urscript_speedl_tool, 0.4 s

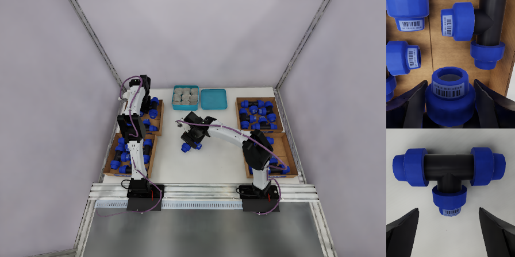R -28 894 428, -34 91 22, 55 0 84, 75. L -343 875 655, -42 90 10, 0 -12 99, 55. Camera 981, -4 87 49, 100 5 0

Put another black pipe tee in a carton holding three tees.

speedl(in_tool([-0.001, -0.001, 0.000, 0.00, 0.00, 0.00]), a=5) # right
rq_move(30) # right
speedl(in_tool([0.000, 0.000, -0.001, 0.00, 0.00, 0.00]), a=5) # left
rq_move(212) # left
